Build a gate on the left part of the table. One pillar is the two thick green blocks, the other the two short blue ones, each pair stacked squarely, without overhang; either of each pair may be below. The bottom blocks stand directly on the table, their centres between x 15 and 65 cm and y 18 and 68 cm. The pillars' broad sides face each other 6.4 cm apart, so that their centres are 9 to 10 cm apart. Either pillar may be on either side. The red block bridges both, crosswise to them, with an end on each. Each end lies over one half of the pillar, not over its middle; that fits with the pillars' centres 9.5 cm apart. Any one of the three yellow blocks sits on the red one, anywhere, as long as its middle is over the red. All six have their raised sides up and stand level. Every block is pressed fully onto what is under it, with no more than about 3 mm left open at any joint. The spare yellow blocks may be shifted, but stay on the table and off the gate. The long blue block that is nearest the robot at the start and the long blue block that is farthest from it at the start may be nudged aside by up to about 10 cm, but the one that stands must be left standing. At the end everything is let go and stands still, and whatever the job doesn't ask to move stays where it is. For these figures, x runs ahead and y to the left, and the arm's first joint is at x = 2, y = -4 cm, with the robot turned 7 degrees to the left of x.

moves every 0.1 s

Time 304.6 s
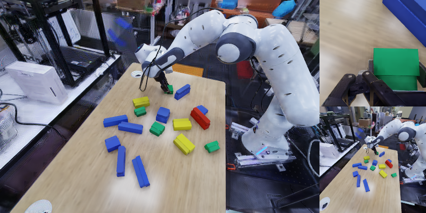C546 R526668453555583503506500400064e572551388

R500472499
R501458498
R504442491497497500490
R506432484495495501490
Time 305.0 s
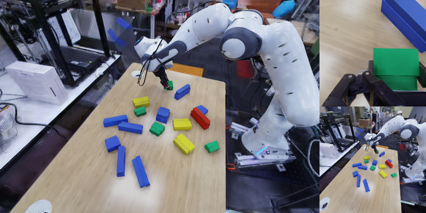C546 R524657453554584503506499400064e575545387

R509431471492490502490
R512434460490486504490
R515445448487483505490
R517455440485481506490
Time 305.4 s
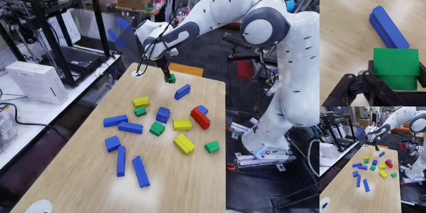C546 R525638443549587500518491402064e584532382

R519469440485481506490
R518479444486481506490
R515488456488484505490
R512494459488484506490
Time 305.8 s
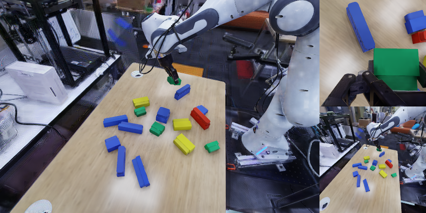C546 R529630426544590496534479409064e595521375

R510497458488483507490
R508498465490485506490
R509499462490485506490
R509499459489484507490
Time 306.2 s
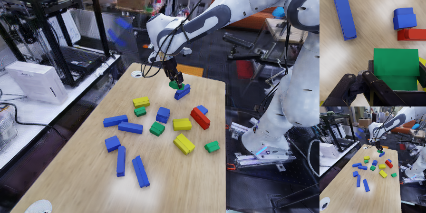C546 R531630414540591491548471417064e602517371

R507499464490486506490
R507500462489485506490
R507501459488484507490
R506501465490485506490
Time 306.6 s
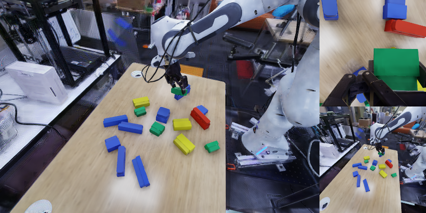C546 R533630404537592486559465427064e607514368

R507503463489485507490
R507503460488484507490
R505503465490486506490
R506504463490485506490
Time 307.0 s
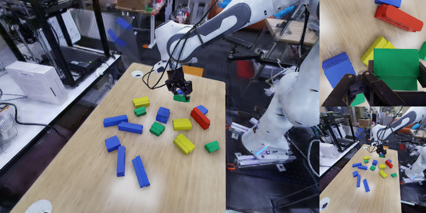C546 R536632391535592480571460441064e611512365

R505505460489484507490
R504505464489486507490
R505505462489485507490
R506506461488485507490
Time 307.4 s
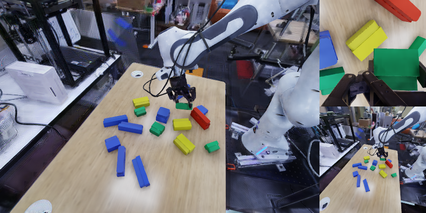C546 R538634380534591475578458454064e613511363

R504505465489486506490
R505505462489485506490
R504506460488484507490
R503505464489486507490
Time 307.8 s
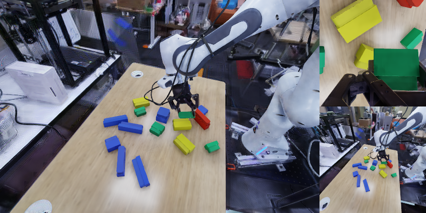C546 R540636367534588468586457473064e615511361

R504506462489486507490
R504506460488485507490
R503505464489486506490
R503505462489486506490
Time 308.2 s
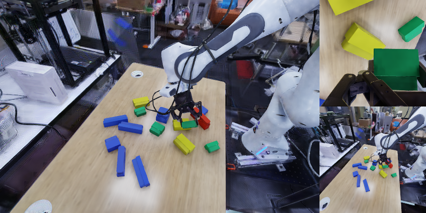C546 R543639355535586462590459489064e615511360

R503506460488485507490
R502506463489486506490
R503508461488486506490
R502509459487485506490
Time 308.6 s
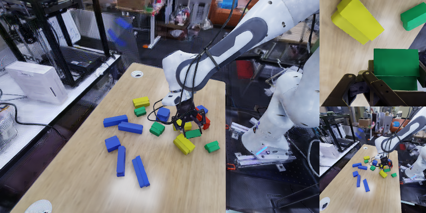C546 R545640343536582456592462506064e614511359

R501510463488487506490
R500512461487486505490
R500514459486486505490
R499514462487487505490
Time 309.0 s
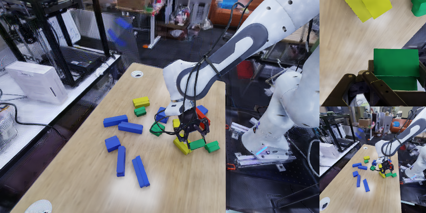C546 R548642331539578451592468522064e612512357

R499515460487486504490
R500516458486485504490
R499515460487487504490
R498516458486487504490
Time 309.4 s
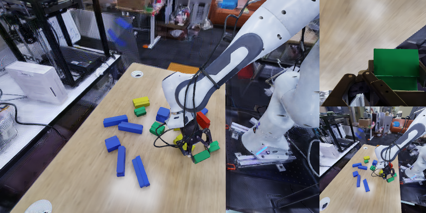C546 R551646319543573447589474537064e608513356

R496516456485486504490
R495515459486487504490
R494517457486487504490
R494519455485487504490
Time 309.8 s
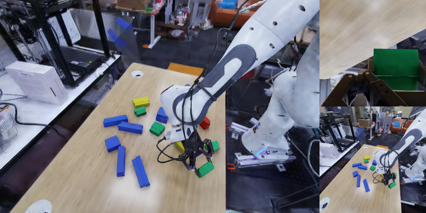C546 R553650308548567444584483551064e601516355

R494519456485487504490
R494522457485488503490
R494523460486489503490
R493523463487490502490
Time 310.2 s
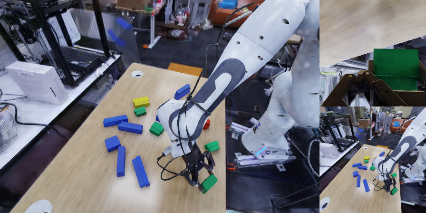C546 R555655296553561441578491562064e593520354

R491518473490493502490
R490518478492495502490
R490517482493496502490
R491516483494496502490
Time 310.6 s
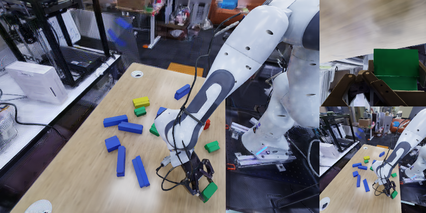C546 R555659291556558440575496566064e587525354

R492513485495497502490
R491513487496497502490e481516506
R491513490496498502490e482515508
R491513492496498501490
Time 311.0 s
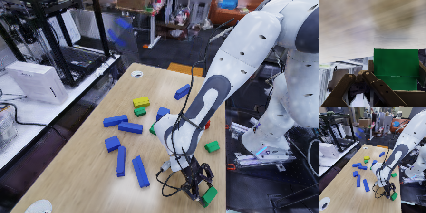C546 R556661288556557440574497567064e584527354

R492513497497498501490
R491514499497498501490
R492512499498498501490
R492511499498498501490
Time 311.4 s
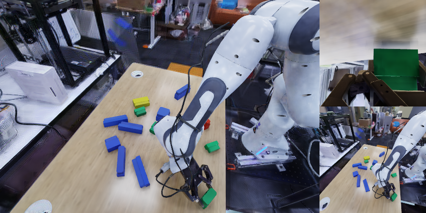C546 R555664288556556439575497566064e582529355

R492509499498497501490e487512511
R492508499498497502490e488511513
R492507500498497501490
R493506501
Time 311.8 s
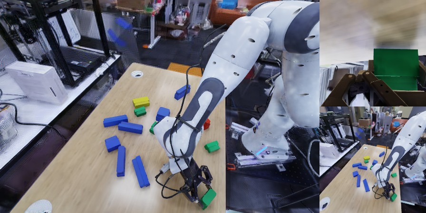C546 R555665288556556439574499567064e580530357

R493506501
R493505500
R494504499
R496503498
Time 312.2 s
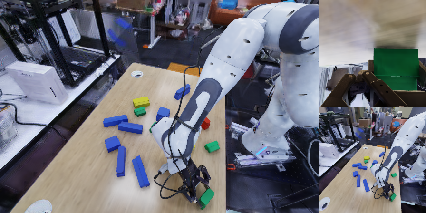C546 R554666288557556439573500568064e579531358

R498502499
hold
hold
R501499501
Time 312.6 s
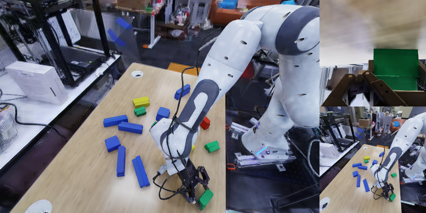C546 R553666287557555439573500568064e578532359

R501499501
R501499501500500500520
R501499501500500500520
R501499501500500500520
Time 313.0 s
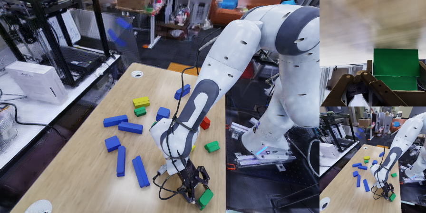C546 R553666287557555439573500568074e578532359

R501499501500500500515
R502499501
R502499501
R502499501
R502499501
R502499501
R502499501
R502499501
hold
R499493503
R497487504
